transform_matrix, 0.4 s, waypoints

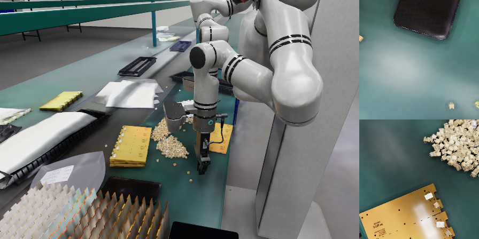R 159 59 48, 0 0 -100, 90 -43 1, 8. L 133 301 44, 0 0 -100, 41 -91 0, 13. Camera 66 803 479, 22 -85 -48, -97 -25 0
right matrix: 0.425 0.905 0.004 0.159 0.905 -0.425 -0.003 0.059 -0.001 0.005 -1.000 0.048; gripper: 0.008
left matrix: 0.913 0.407 0.004 0.133 0.407 -0.913 0.001 0.301 0.004 0.001 -1.000 0.044; gripper: 0.013

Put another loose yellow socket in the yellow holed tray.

right matrix: 0.422 0.907 0.006 0.159 0.907 -0.422 -0.003 0.059 0.000 0.006 -1.000 0.046; gripper: 0.000
left matrix: 0.913 0.408 0.006 0.136 0.408 -0.913 0.000 0.303 0.006 0.003 -1.000 0.040
